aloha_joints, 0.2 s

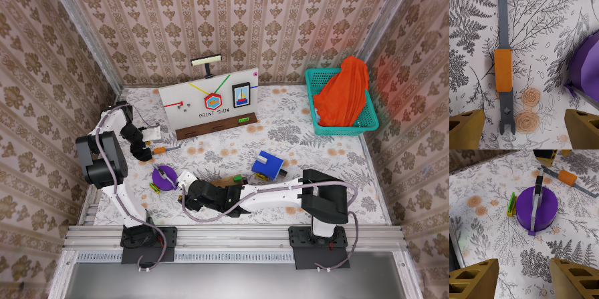R joints 78 102 61 3 16 13, 135 161 124, 41 69 -59, 86 -52 -1, 43. L joints 10 109 80 -63 13 87, 335 343 67, 0 -23 -97, -96 -27 7, 68. Camera -165 4 949, 49 2 -87, 0 -100 -3
[0.177, 1.907, 1.392, -1.105, 0.227, 1.523, 0.73, 1.355, 1.775, 1.060, 0.055, 0.274, 0.224, 0.47]

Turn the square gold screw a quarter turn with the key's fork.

[0.165, 1.917, 1.400, -1.024, 0.258, 1.518, 0.73, 1.355, 1.775, 1.060, 0.055, 0.274, 0.224, 0.48]
